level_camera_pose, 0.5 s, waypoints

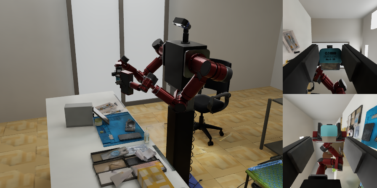R -157 525 1812, 14 0 -99, 0 100 0, 52. L -163 526 1743, -64 0 77, 0 -100 0, 38. Camera 862, 0 34 94, 100 0 0
R461631703514500401500600500052 L459632686436500577500400500038

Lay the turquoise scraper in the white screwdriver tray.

R464631698514501401500600500049 L459631686436500577500400500000
